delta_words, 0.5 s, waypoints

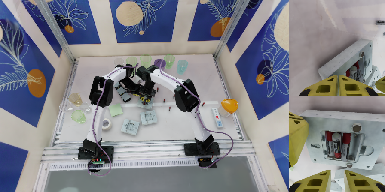R -6 906 514, -20 96 -21, 95 14 -27, 14. L -36 932 568, 60 75 -27, 64 -66 -40, 0. Camera 971, -1 86 52, 100 1 0

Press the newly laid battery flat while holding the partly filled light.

R right 5 down 10 near 2 cw 1 tipright 5 close 1 L left 4 down 8 tipleft 2
